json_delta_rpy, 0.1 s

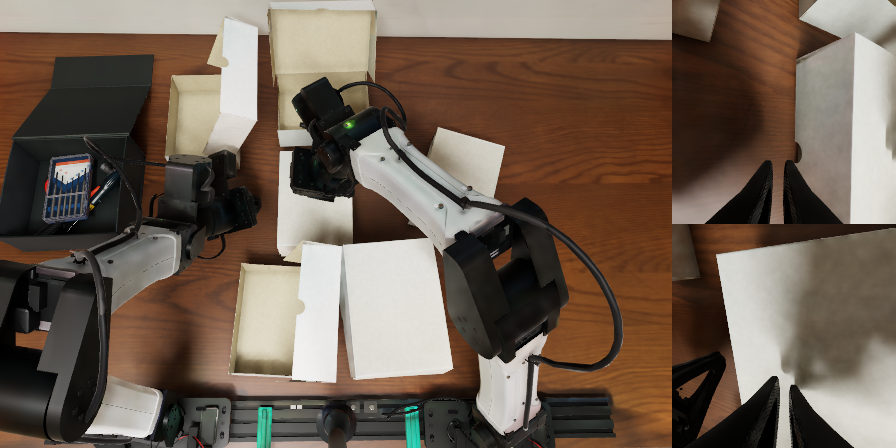R 375 43 81, 9 35 -93, 2 -94 -35, 4. L 359 136 41, 49 -45 -74, 2 -85 53, 5. Camera 66 13 790, 33 -3 -94, 1 -100 3

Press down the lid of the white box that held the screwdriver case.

{"right": {"position": {"x": -0.1, "y": -0.1, "z": -0.3}, "rotation": {"roll": -0.1, "pitch": -0.1, "yaw": 0.0}, "grip": 0.04}, "left": {"grip": 0.05}}
